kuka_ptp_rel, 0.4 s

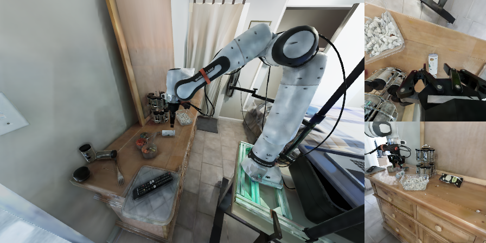R joints -21 10 29 -121 -5 131 -17, 567 78 387, 2 2 -100, -49 87 1, 59. Camera 234 598 801, 38 -75 -54, -88 -47 4

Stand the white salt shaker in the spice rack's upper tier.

PTP_REL {A1 3.36, A2 1.83, A3 -2.04, A4 1.87, A5 -0.75, A6 -0.38, A7 0.46}
GRIP(58.5)
